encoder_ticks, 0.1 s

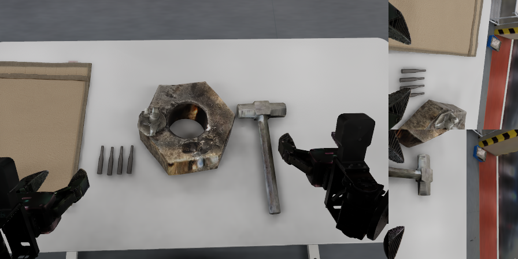R joints 9 -43 -1 -134 -72 49 -45, 466 -270 160, 79 1 -61, 1 -100 0, 93. L joints -3 89 -45 -143 89 -7 48, 384 246 150, 74 -10 -66, 0 -99 14, 69. Camera 149 -4 864, 42 -3 -91, -2 -100 2
2149,1561,2039,522,1229,2608,1541,93,2008,3059,1535,417,3061,1974,2599,69

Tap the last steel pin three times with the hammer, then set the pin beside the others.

done
